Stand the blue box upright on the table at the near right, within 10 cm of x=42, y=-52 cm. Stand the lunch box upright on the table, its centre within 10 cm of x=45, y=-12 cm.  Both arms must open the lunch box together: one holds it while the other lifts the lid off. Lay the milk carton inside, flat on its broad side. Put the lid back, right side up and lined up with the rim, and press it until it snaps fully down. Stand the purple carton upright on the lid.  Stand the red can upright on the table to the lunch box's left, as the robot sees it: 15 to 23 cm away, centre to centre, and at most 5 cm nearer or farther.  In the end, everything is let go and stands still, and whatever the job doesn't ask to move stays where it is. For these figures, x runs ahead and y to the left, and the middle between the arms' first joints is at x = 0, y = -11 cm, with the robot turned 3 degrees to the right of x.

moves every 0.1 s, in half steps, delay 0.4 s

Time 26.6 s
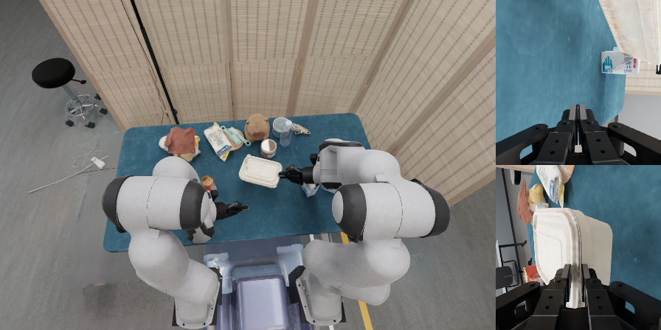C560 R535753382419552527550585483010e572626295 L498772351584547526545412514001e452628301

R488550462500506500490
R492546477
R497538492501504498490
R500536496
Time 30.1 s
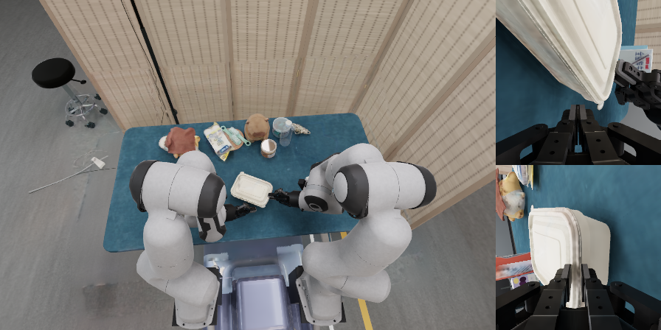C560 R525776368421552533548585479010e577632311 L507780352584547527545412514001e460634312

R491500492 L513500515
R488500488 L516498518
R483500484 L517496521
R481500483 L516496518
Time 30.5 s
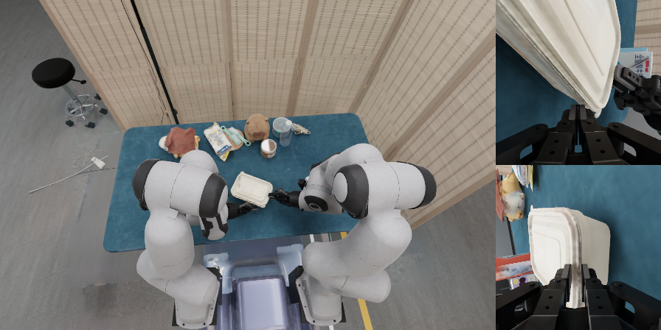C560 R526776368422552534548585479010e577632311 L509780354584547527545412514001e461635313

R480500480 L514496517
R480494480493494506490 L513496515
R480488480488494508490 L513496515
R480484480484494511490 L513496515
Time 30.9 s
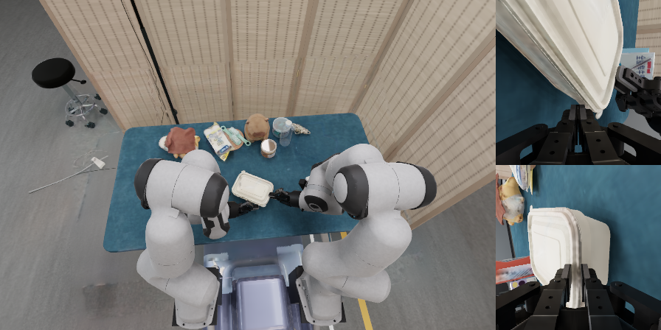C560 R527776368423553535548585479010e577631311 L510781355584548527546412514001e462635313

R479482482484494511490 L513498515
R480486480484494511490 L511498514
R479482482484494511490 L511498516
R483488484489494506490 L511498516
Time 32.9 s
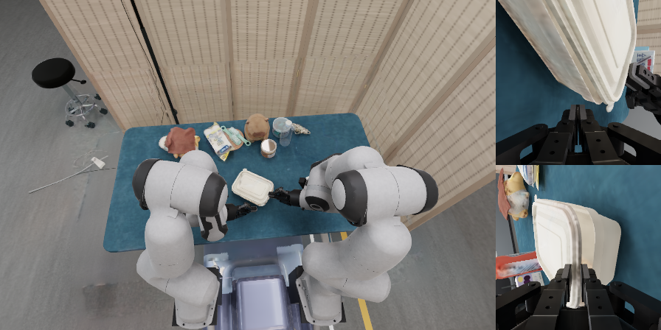C560 R526772367421552533548585480010e575629307 L508781353584547527545412514001e461635313

R500498500500500500516
R500500500500500500508
hold
hold
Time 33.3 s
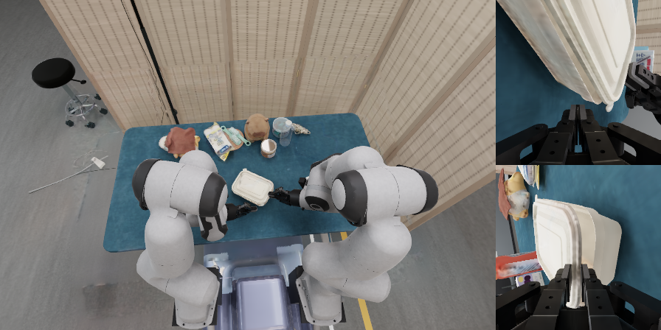C560 R525772368421552533548585480014e575629307 L508781353584547527545412514001e461635313

hold
hold
hold
hold
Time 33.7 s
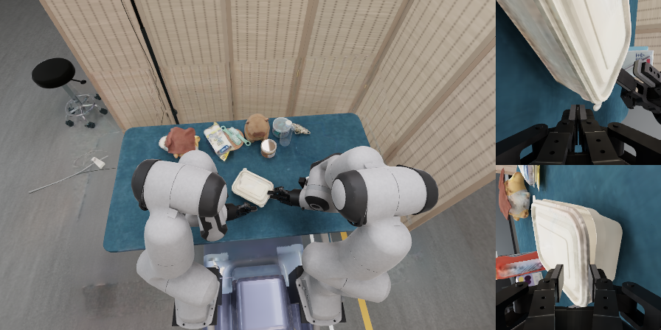C560 R525772368421552533548586480026e575629307 L508781353584547527545412514001e461635313

hold
R511494496 L493490497
R521486492 L483478495
R527486488500502500474 L483452499500504500499
R523490486499504502474 L490434509498508499499
R516498487499504502477 L497440512498510499499
R509504493501506503486 L499444517501512498499
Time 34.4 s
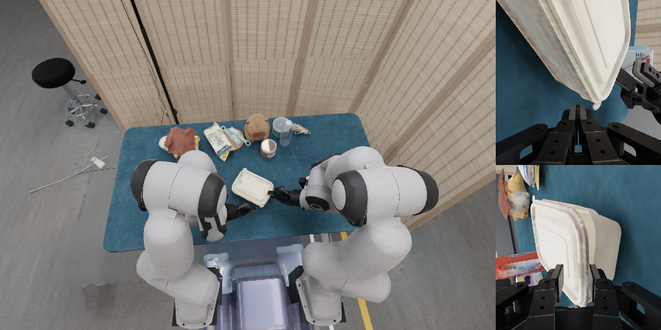C560 R527772367421552533548585480026e574629306 L507780352584547527545412514001e460634311

R506512496504508502495 L503448523499516497499
R502518494503508503500 L505438535499516497499
R502520496501508503500 L494446545498520499523
R502516501501508503500 L484460547498522499523
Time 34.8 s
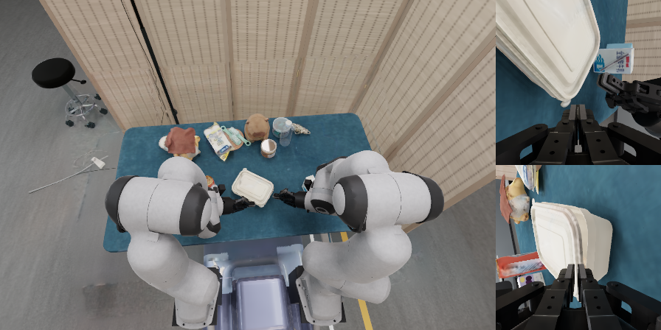C560 R531770365422552535547585478003e574628303 L505768354586547522545412511001e453628299

R499516502502506501499 L480466552499524497520
R497518501 L476476555499524497511
R497520503 L474486556497524497500
R495518507 L467490560497524497500
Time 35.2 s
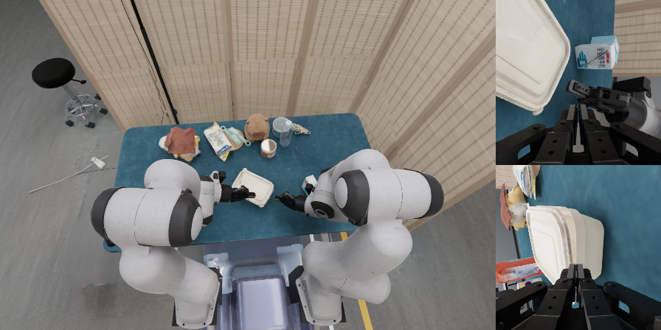C560 R532774364424550540544586476001e576629306 L505756361588546511546411505008e449626293

R496516505 L467494560499524497500
R496514505 L466496559499524497500
R496514505 L466498559497524497500
R497510503 L463512556497526497500
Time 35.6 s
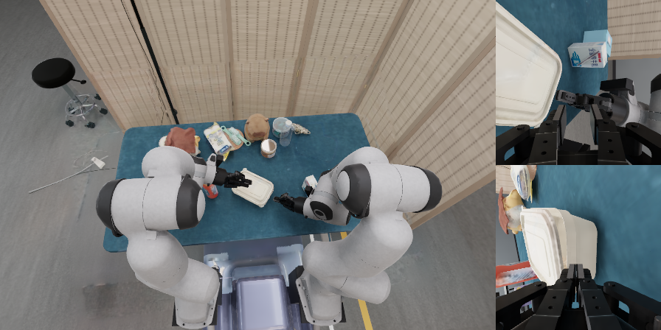C560 R531777364424550542543587475001e579631311 L499751373589545496545411498024e449629302

R499504502 L462522553499526497500
L465524546499524497500
L464538532499522497500
L469546521499520497500
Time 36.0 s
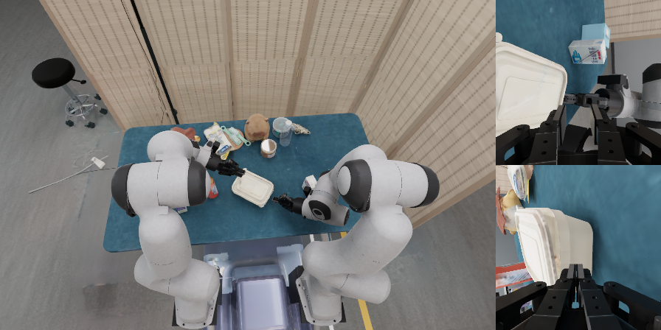C560 R530780364424550542543587475001e580633314 L492751385588543480542410491024e450636316

L474550515499518497500
L484532511499512497500
L489522506499508497500
L489522500501506498500
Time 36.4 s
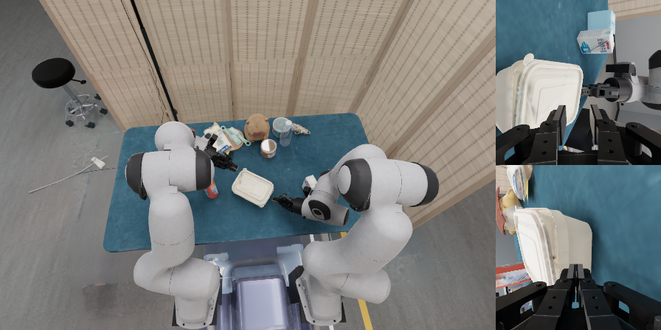C560 R530780365424550542543587476001e581634315 L485755392584543468540410485024e450645329

L489528500501506498500
L494524499498506499500
L497516501
L497514501500504500500
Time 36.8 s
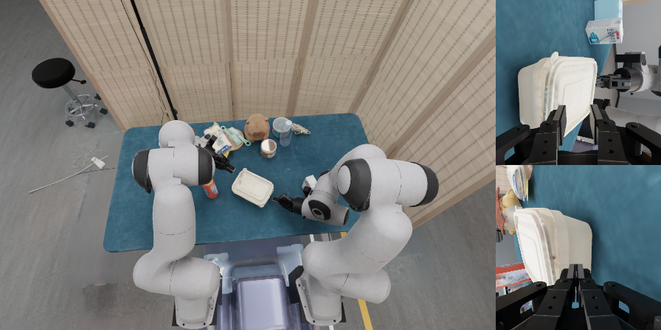C560 R530780365424550542543587476001e580634315 L480764395582541460537409482024e449654337

L496514500501504498500
L496514498
L496516500499504497500
L498510499
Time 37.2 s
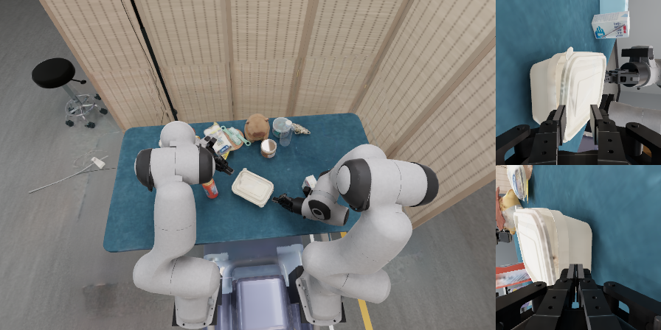C560 R530780365424550542543587476001e580634315 L479768394580541457537409481024e449658340

hold
hold
hold
hold
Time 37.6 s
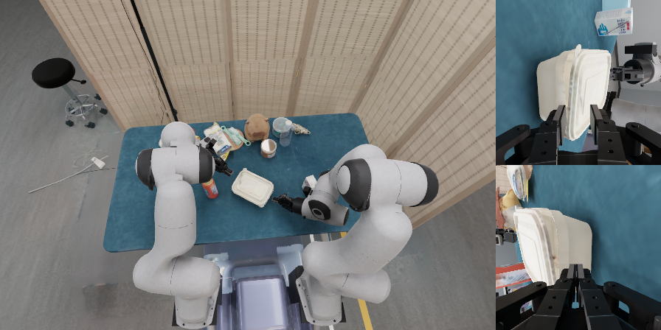C560 R530780365424550542543587476001e580634315 L478771395580541456536409480024e448660342

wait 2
R499500502 L509508495
R497500503 L517516492
R495500502 L524522489499502502500
R495502502 L526522490
R495502502 L524514491
R494502504 L518510493
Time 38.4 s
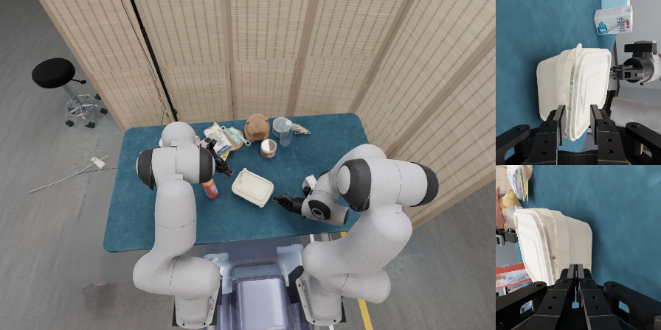C560 R530780365424550542543587476001e580634315 L478771394580540455535408480024e448661342

R492502503 L512508492
R492502503 L511506494
R495500502 L508494497500500496500
R495502502 L504484500497500492500
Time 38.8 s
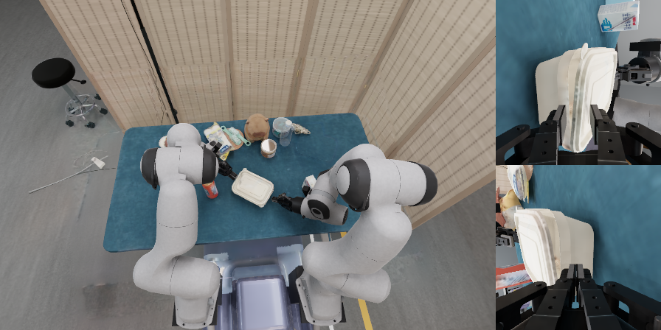C560 R529780365424550542543587476001e580634315 L484775391579540454535409480024e451661343

R495502502 L499476502495500491500
R495502502 L496478505495498491500
R495502502 L504480500493500491500
R495502502 L512482497492500488500
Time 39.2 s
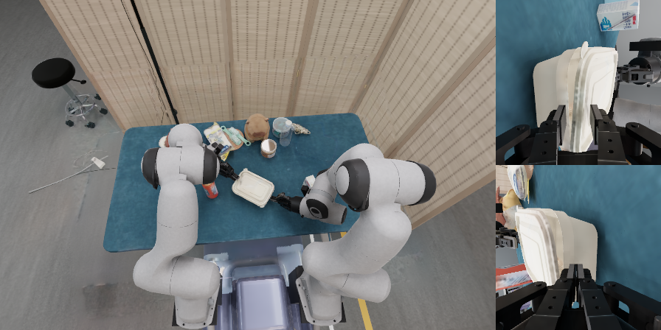C560 R528780366424550542544587476001e579634315 L485776390579540453534408480024e451661342

R495502502 L515488496492500488500
R495502502 L512490497492498488500
L510492498494498489500
L509494500496498489500
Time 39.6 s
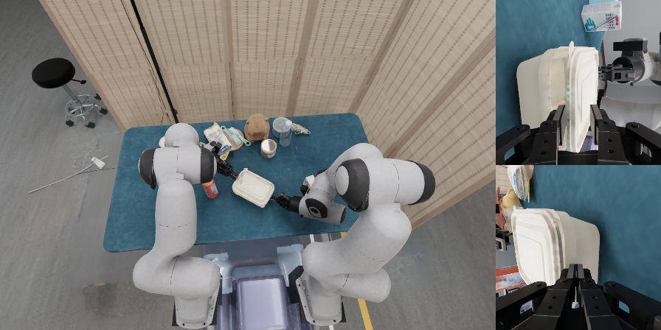C560 R528780366424550542543587476001e579634316 L486771390582531452527405484024e449662343

L506498501498500495476
L502498501498500499476
L499498502500500500479
L500498500500500500489
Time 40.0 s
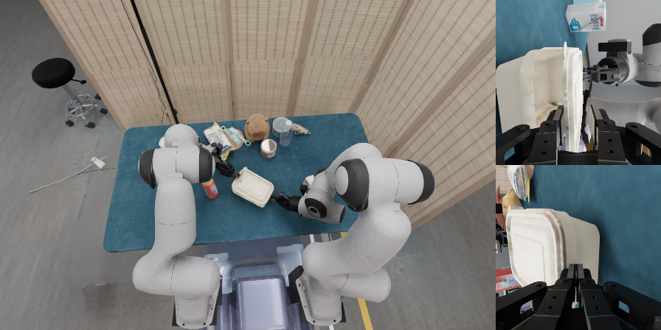C560 R527780367424550542544587476001e579634316 L488769389584523451520403489024e448664344

L500498500500500500492
L500498500500500500492
L500500500500500500492
hold
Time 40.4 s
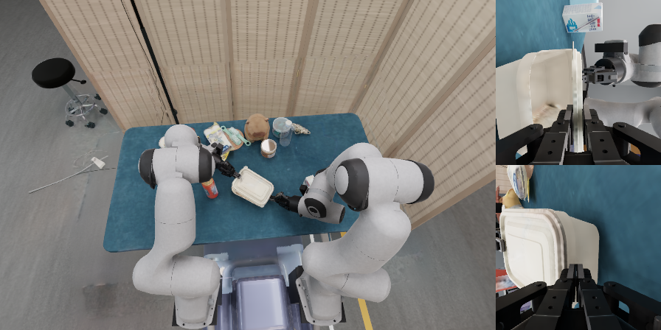C560 R527780367424550542543587476001e579634316 L489769389584521451518402490008e447665345

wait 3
R499500502 L500494500
R497500501 L500488500
R497500501 L500478500
R497500501 L501474498
L500484500
R497500501 L500490500
L500490500
L500484500
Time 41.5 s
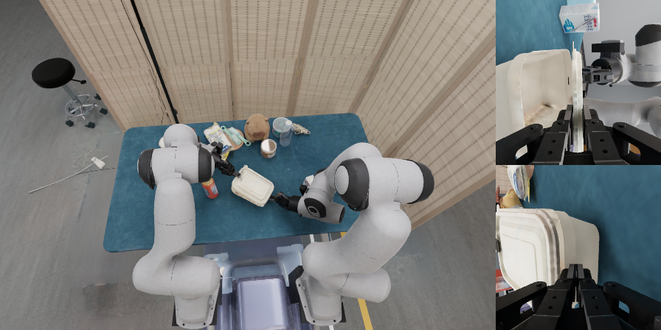C560 R526780367424550542543587476001e579634316 L489766389584521451518402489008e447664344

R499500502 L498486499
L499488497
R497500501 L501488498
R497500501 L500490500
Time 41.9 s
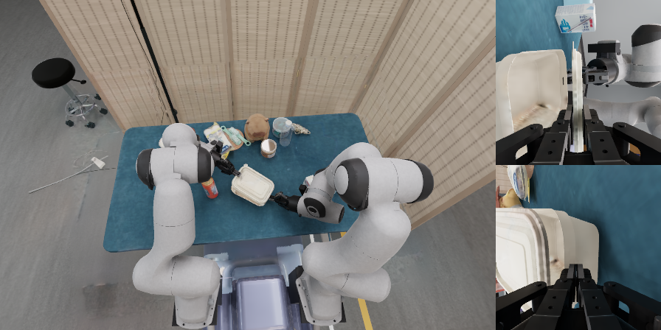C560 R526780367424550542543587476001e579634316 L489763389584521451518402490008e447662343

L500494500
hold
hold
hold
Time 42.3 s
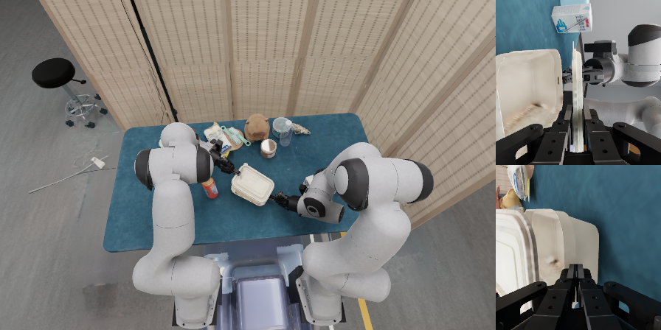C560 R526780367424550542543587476001e579634316 L489761389584521451518402490008e447660342

hold
R509488495 L488492503
R518476488 L474484504
R534460486494504489499 L448464508
R542454490490508478499 L432452510
R530462500489508471499 L431450514
R515474505488508473499 L439458511
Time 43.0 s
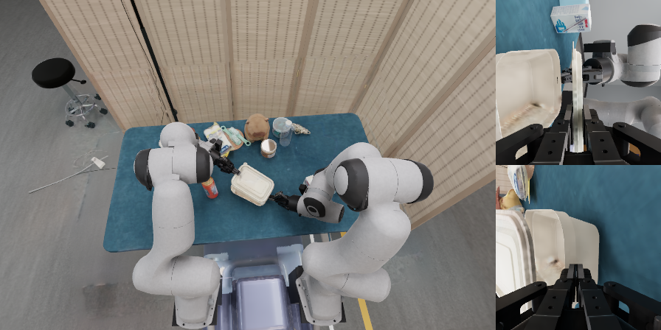C560 R526780367424550542543587475001e579634316 L488760389584521451518402490008e447660342

R514490504489508480499 L459472508
R517490505489508480499 L457470508
R521486507490508478499 L450464509
R515486506490506478499 L450464509
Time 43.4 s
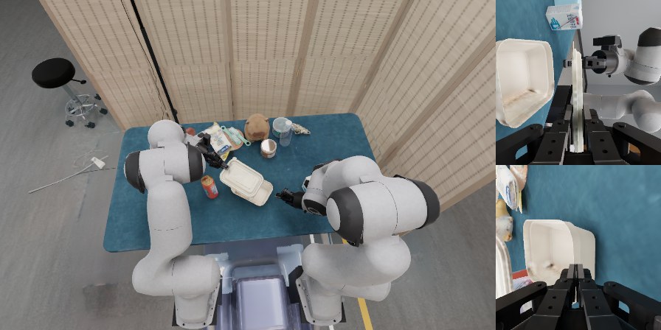C560 R534772366434562542553579469001e569626296 L476752391585521451518402489008e442658340

R512486507489506480540 L450466509
R520492504488506477540 L453466508
R517492505490506478540 L455468509
R513492506491506481540 L448466508
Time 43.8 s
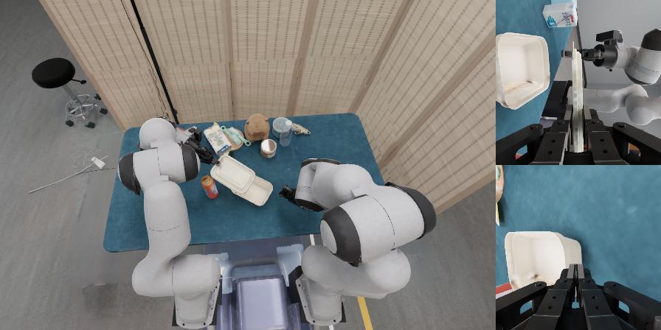C560 R537769368449576540564565458001e564625288 L464744393585521451518402489008e437657339

R518496503490506478540 L448468510
R519494506490506478540 L450466511
R517496507489510476540 L448464510
R524498506487512470539 L450466509
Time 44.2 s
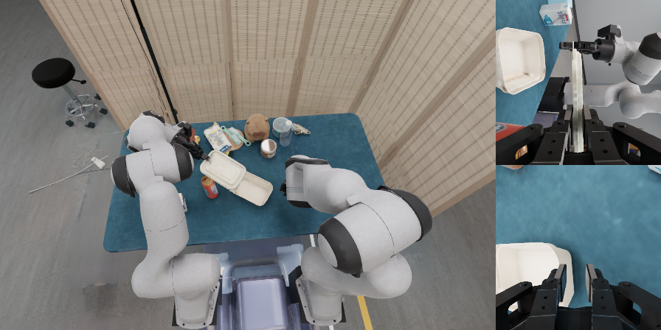C560 R541768369463586536570551451025e561625285 L455737395585521451518402489008e433657338

R529498508488516467531 L461474509
R534496508492520464523 L473482506
R540494509498526460515e417516451 L492496503
R539496506499530456506e383528443
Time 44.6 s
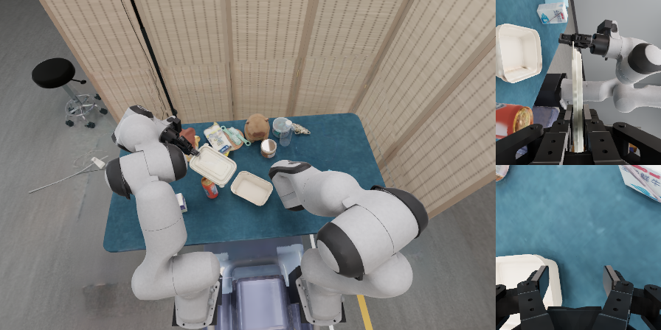C560 R544766370479592532574536444058e560625284 L444730396585521451518402489008e429659338

R542504503503534453500e359544443
R545508502505534454500e353558447
R541510505507532459500e362568457
R531508509507526468500
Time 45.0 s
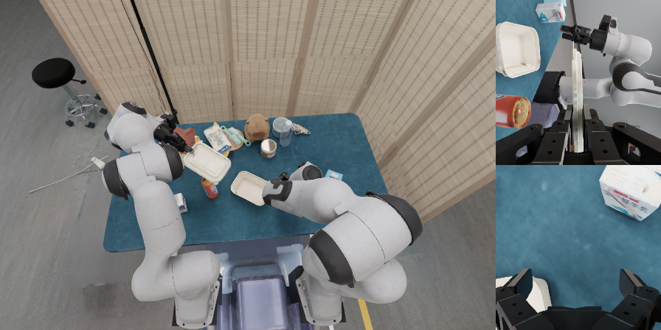C560 R548765373498595531573523435085e553626280 L439727398585521451518402489008e426660338

R526506511507524473500
R531510509507526473500
R520508504503516482500
R512506503504512486500
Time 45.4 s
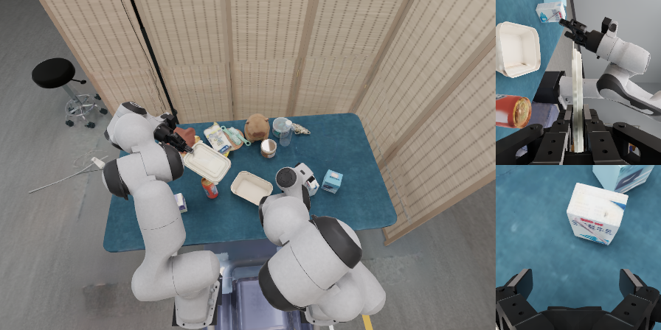C560 R556765374530590532561507421085e528637270 L439727398584521451518402489008e426660339

R518506503504514486500
R524506506504516480500
R512506503502510486500
R512504503502508490500
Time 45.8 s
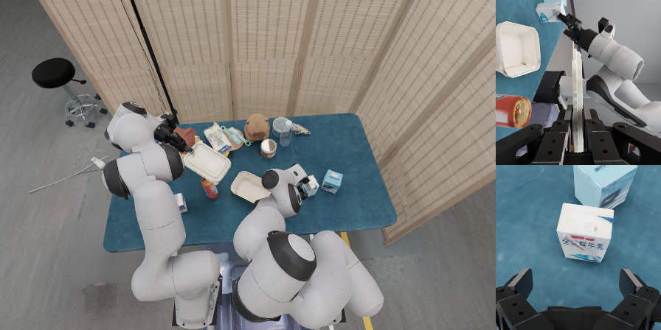C560 R559767376548582531550503414085e512650265 L439727398584521451518402489008e426660339

R518504503502512490500
R518504503503510488500
R510504502502508490500e476542494
R511502500501508492500
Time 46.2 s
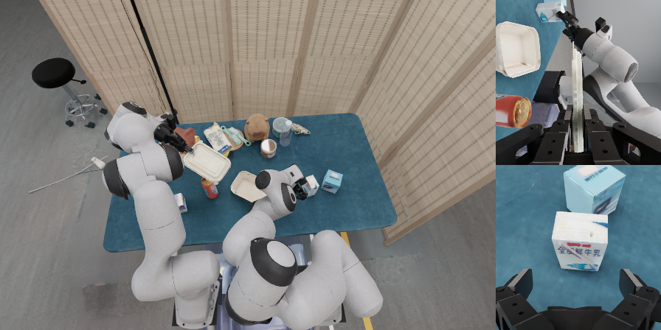C560 R562768377558576529544501410085e506659264 L439727398584521451518402490008e426660339

R511500500501506494500
R506500502
R507500499
R508500497
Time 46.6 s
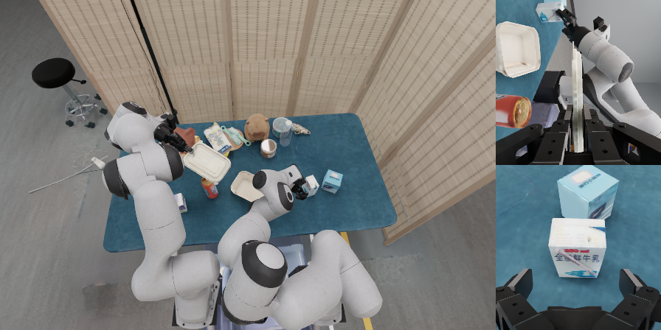C560 R564769377564572527538501408085e502664264 L439727398584521451518402490008e426660339

R505500498
R505500498
R505500498
hold
